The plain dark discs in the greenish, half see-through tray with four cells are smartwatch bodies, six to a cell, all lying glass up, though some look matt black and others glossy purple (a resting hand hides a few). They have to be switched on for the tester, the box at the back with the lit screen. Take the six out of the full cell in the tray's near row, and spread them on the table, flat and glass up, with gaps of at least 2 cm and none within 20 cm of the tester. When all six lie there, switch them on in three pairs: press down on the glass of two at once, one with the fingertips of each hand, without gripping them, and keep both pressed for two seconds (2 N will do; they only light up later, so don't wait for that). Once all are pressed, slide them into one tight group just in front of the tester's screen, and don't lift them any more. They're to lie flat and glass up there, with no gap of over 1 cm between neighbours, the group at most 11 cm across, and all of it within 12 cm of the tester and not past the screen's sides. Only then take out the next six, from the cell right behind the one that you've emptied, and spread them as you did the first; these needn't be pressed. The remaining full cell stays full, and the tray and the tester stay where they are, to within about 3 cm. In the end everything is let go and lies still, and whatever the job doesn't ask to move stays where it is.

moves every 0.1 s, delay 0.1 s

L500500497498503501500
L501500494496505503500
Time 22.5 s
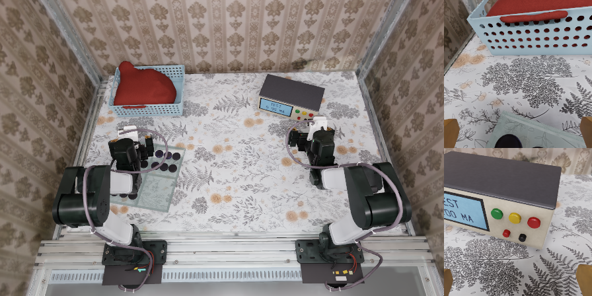C561 R567717390503536593600500497093 L412724382474537589597513522094

L502500486491513507460
L502497479487520510460
L503497471482529514466
L508502465476536517486
L513509460471541518493
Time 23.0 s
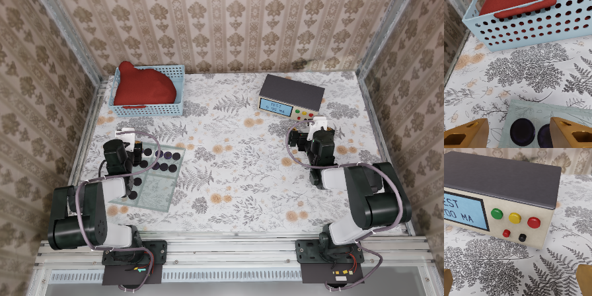C561 R567717390503536593600500497093 L409722374486548587596526501041

L516509459469544518500
L517507458469546518500
L517506454469546518500
L517506450469546517500
L516504447469546517500
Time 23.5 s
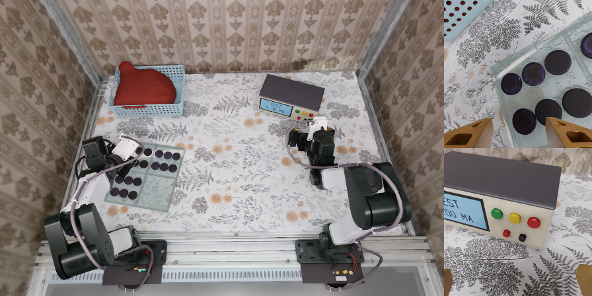C561 R567717390503536593600500497093 L408722361508575565575538446041

L514503446469545516500
L512504444468545516500
L509506442466543517500
L507506441465543518500
L505504445468539517500
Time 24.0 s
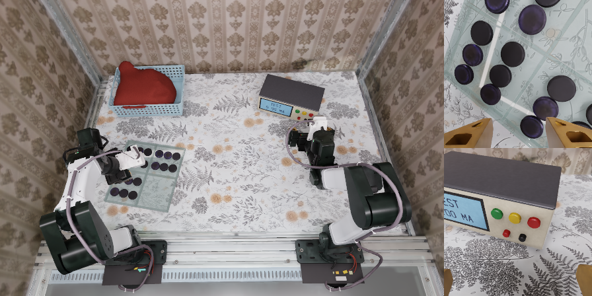C561 R567717390503536593600500497093 L408720349514592535535529411041

L503502448470535516500
L500501456475527512500
L499498465480520509500
L498497474486513506500
L499496480489508504500
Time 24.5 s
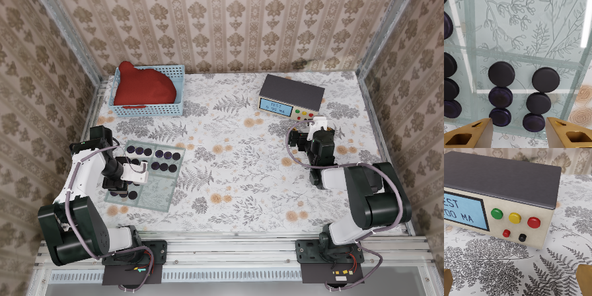C561 R567717390503536593600500497093 L408720338506600508498508400041

L500496484491505502500
L501496486492504501500
L501496487493503501500
L501496488493503500500
L501497489494502500500
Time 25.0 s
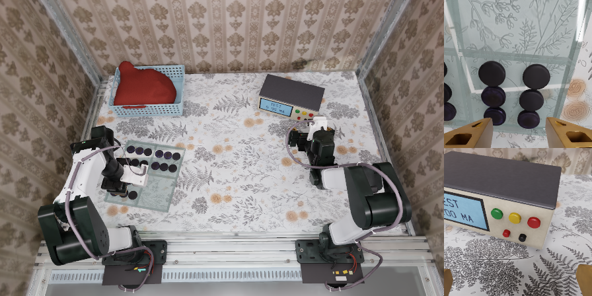C561 R567717390503536593600500497093 L408719337504600505494505400041

L501499490495501500500
L501500491496501500500
L501500495
L501500498
hold
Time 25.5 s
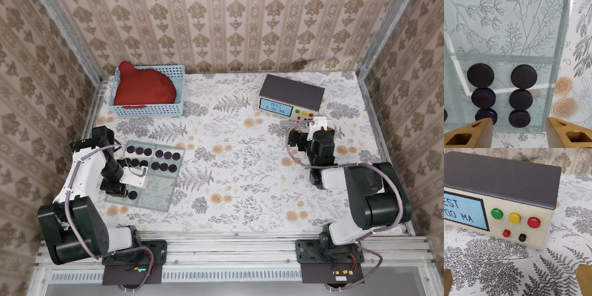C561 R567717390503536593600500497093 L408718334504600499492500400041

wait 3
L501502500
L502504498
L503512497
L503520496
L502529496
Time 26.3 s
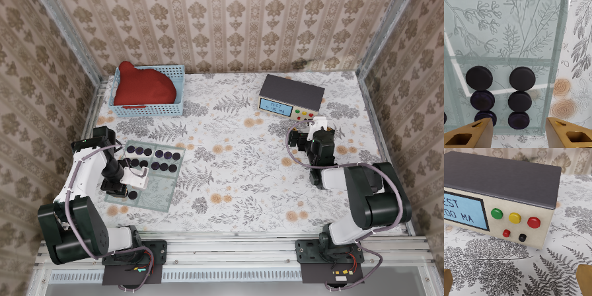C561 R567717390503536593600500497093 L409720333504600497491498400041

L500532501
L499526506504499500500
L499520508504499500500
L499512508505499501500
L499509506504499501500
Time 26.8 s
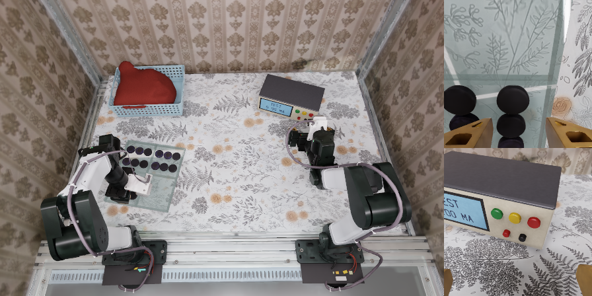C561 R567717390503536593600500497093 L409727332504600497491497400041

L499508503503499500500
L499507503
L499507502
L499507501
L499506501
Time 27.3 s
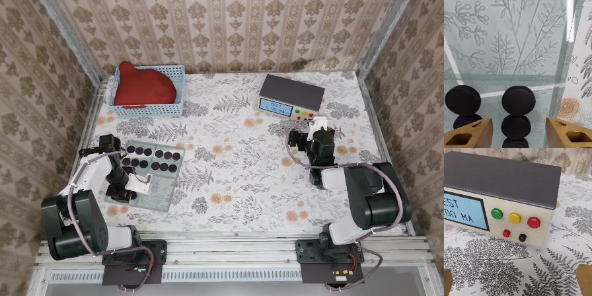C561 R567717390503536593600500497093 L409728333504600498491499400041

L499503501
L500501502
hold
hold
hold
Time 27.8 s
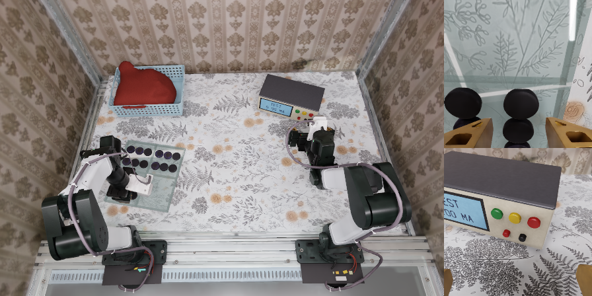C561 R567717390503536593600500497093 L409729333504600500491500400041

hold
L500506499
L500511499
L500515499
L500515501
L499512503
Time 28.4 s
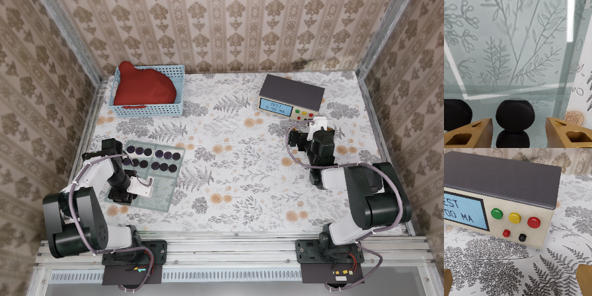C561 R567717390503536593600500497093 L409733332504600498491498400041

L499510504
L499506503501500500478
L500504501500500500478
L500502499499500500488
L500502499499500500490
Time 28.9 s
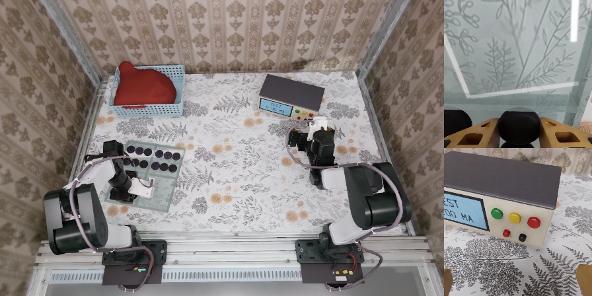C561 R567717390503536593600500497093 L409735333504600500491500400029

L500502499499500500490
L500502499499500500490
L500497499
L500492499
L500481499
L500471499
L500465500
L500464499
L500473496
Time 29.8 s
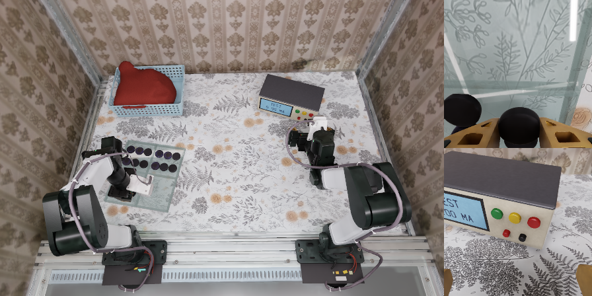C561 R567717390503536593600500497093 L409731334504600500491500400028

L501481493
L501486494
L501486496
L500486498
L500486499
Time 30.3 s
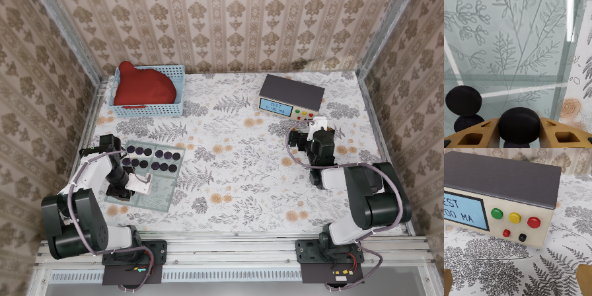C561 R567717390503536593600500497093 L409728333504600498490498400028

L500489500
L500493499
L500498498
hold
hold
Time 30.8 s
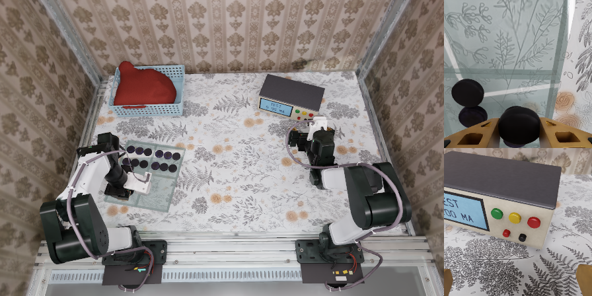C561 R567717390503536593600500497093 L409725333504600498490499400029

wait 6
L506500503
L512500504
L530500509
L545500512
L562501516501497500490
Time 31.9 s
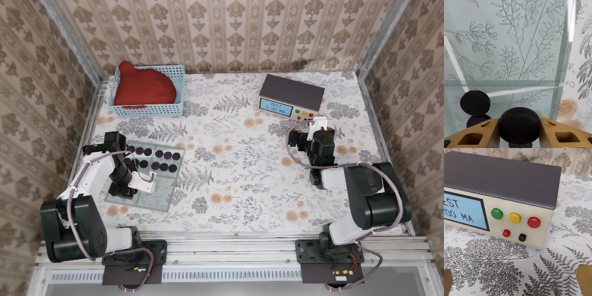C561 R567717390503536593600500497093 L417724335503600500485500401029

L570503518499494500490
L575506520498491500490
L576506522499489500490
L577506523500489500490
L579507524501489500490
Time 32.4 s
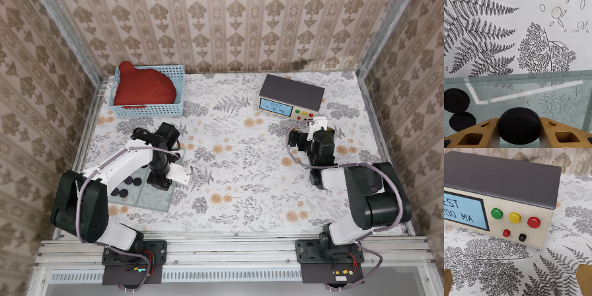C561 R567717390503536593600500497093 L445723341503600498482499402029

L579508524501490500490
L579509522500491500490
L578509520499492501490
L576510517498493502490
L573512514497494503490
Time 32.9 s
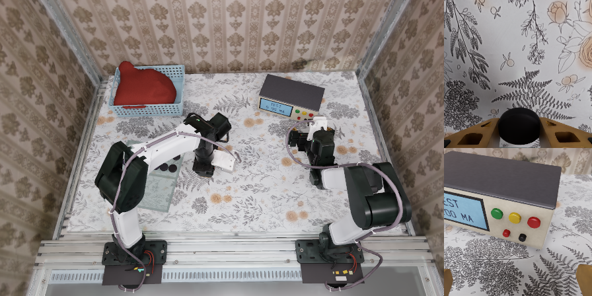C561 R567717390503536593600500497093 L480722352506600503486503401029

L571513511496494504490
L560518508495495505490
L550522505495495506490
L529533499494496507490
L515541496494496507490
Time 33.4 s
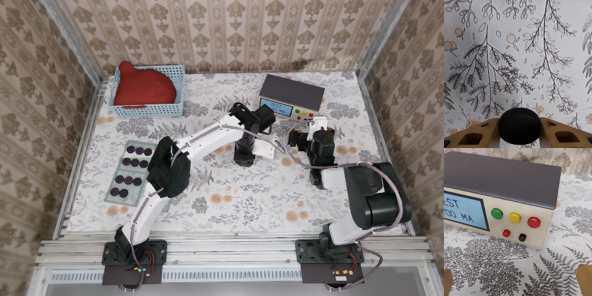C561 R567717390503536593600500497093 L512723361509599505489506401029

L501547492494497508490
L499548494495498506490
L500542496497499504490
L500539497498499503490
L502535498498499502514
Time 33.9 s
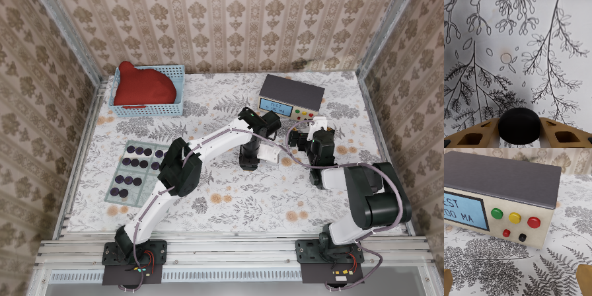C561 R567717390503536593600500497093 L512730359504600500490501400029

L503531499499499501512
L503520499499499501508
L503510498
L501491498
L500473498
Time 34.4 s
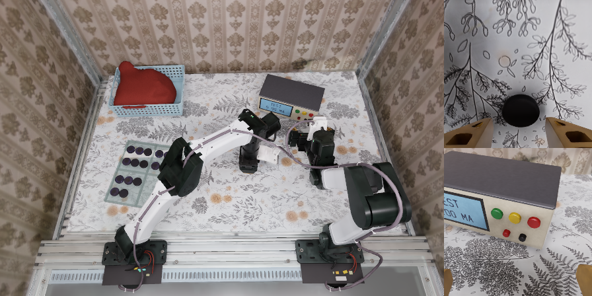C561 R567717390503536593600500497093 L512731359504600501491501400040

L484477495498500503500
L468490490497500504500
L442503486496500506500
L430500490498501502500
L425496500503502497500
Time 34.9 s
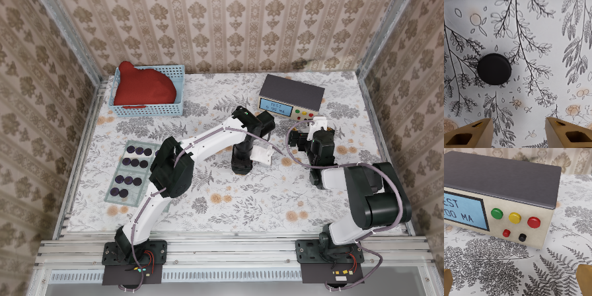C561 R567717390503536593600500497093 L497724352496600494491494401040

L427495506505503493500
L428499505506505493500
L429504503505506495500
L427506501505507496500
L425506500505508496500
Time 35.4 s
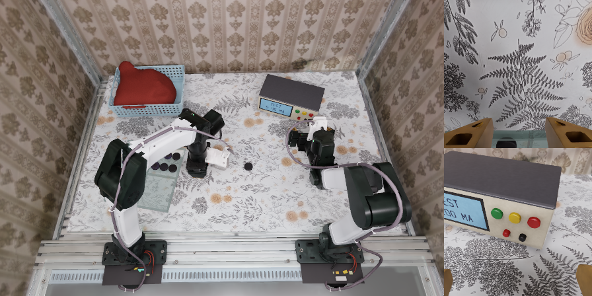C561 R567717390503536593600500497093 L466721350500600495493495400040

L424505499504508497500
L423505499504509498500
L422506497504510498500
L421508494503510499500
L430507495502511499500
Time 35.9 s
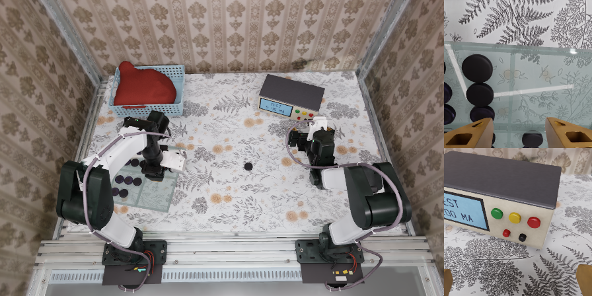C561 R567717390503536593600500497093 L428721347503600498495498400040

L440507496502512500500
L460511497501512500500
L474515497501511500500
L489520499501509500500
L495525500501506500500
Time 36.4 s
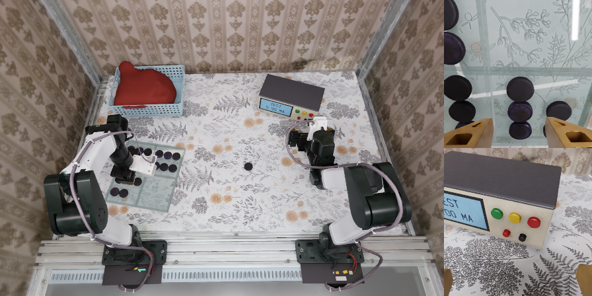C561 R567717390503536593600500497093 L411722346503600498488498401040

L498524501501504500500
L498522502501503500500
L498518502
L498516501
L498515499
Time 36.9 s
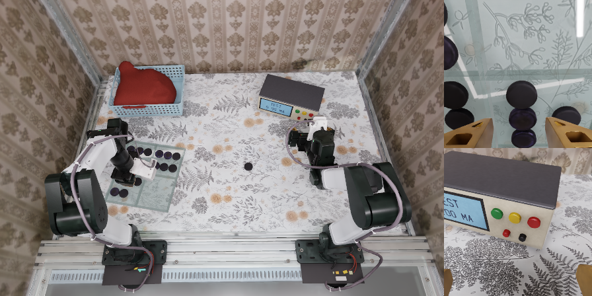C561 R567717390503536593600500497093 L411725347503600500485501401040

L498514499
L498514498
L498512498
L499507499
L500503500
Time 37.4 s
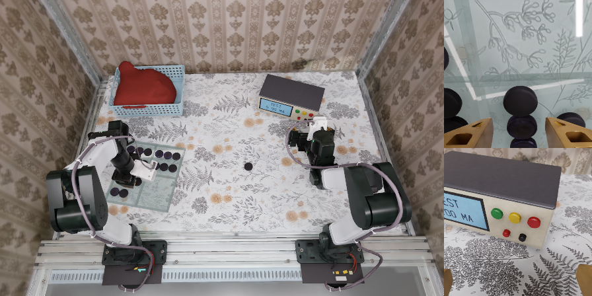C561 R567717390503536593600500497093 L411729346503600499484499401040

hold
hold
hold
hold
L500506498
L500511498
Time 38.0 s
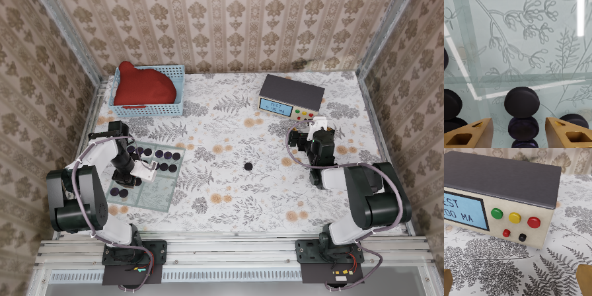C561 R567717390503536593600500497093 L411729346503600499484500401040

L500515499
L500515501
L500512503
L500509504
L499505505502500500478
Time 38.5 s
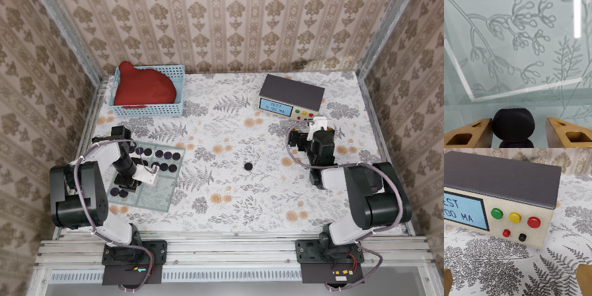C561 R567717390503536593600500497093 L411735345503600497484498401040

L499502504502500500478
L500502501501500500489
L500502500500500500490
L500502500500499500490
L500502500500499500490
L500497500
L500492500
L500481500
L500470500
L500464500
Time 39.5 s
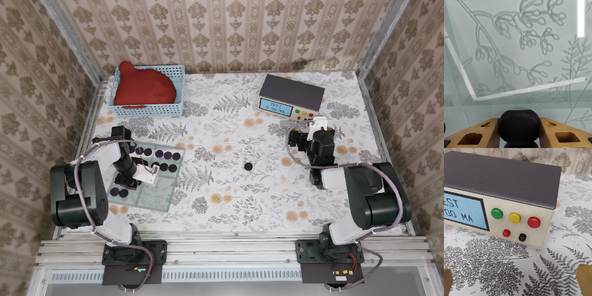C561 R567717390503536593600500497093 L411735346503600499484499401029

L500461500
L500469497
L501477495
L501483495
L500483497
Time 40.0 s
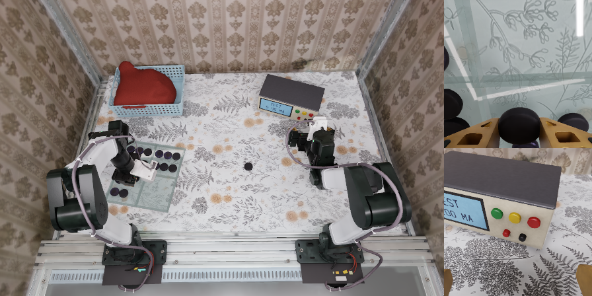C561 R567717390503536593600500497093 L411729346503600498484499401029

L500483499
L500483499
L500486499
L500491497
L500497497
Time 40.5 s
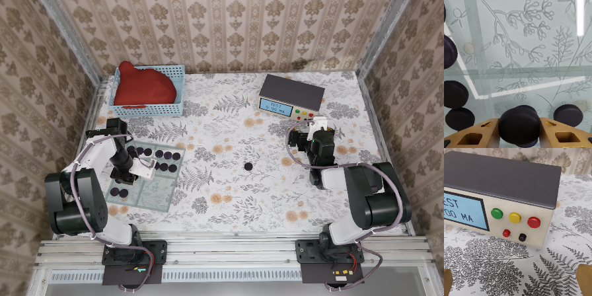C561 R567717390503536593600500497093 L411725346503600500484500401029

hold
hold
hold
hold
R502500495496500500500 L507500501
R504501490493500500500 L514500501
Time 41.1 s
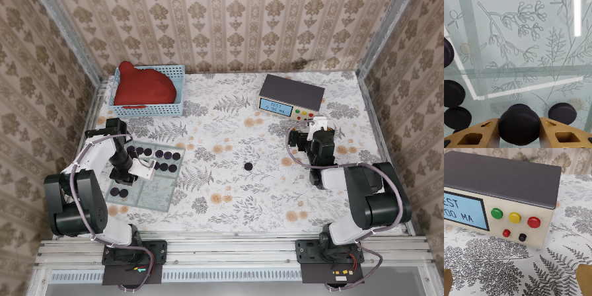C561 R567717390503537593600500497093 L411725346503600499485499401029

R509500475482499500460 L534500501
R515497463475499501460 L552500500
R520499449463498501467 L570500498
R520506438453497502486 L578500497
R519517425444495502493 L582501498500495500490
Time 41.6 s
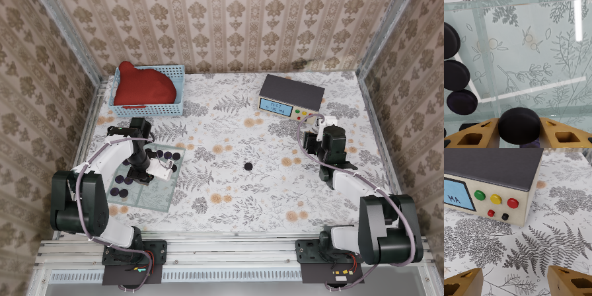C561 R575712380506558581600499493041 L432724346503600500479500402029

R517525413439494503500 L583503498499493500490
R513524410441494504500 L582508497498492501490
R509519414446494505500 L583508496498491501490
R503516430456494505500 L583508496498492501490
R499510444467494505500 L583508496498492502490
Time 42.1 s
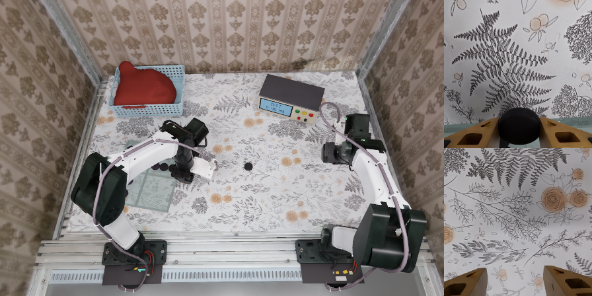C561 R585717356504594534600497494041 L467723346504600501479502402029

R496504462479495504500 L582509495498493502490
R495499475487496503500 L581509493498494502490
R495497485492497503500 L579510492497494503490
R496496490494498503500 L579511491497495504490
R496496492495498502500 L570515490497496504490
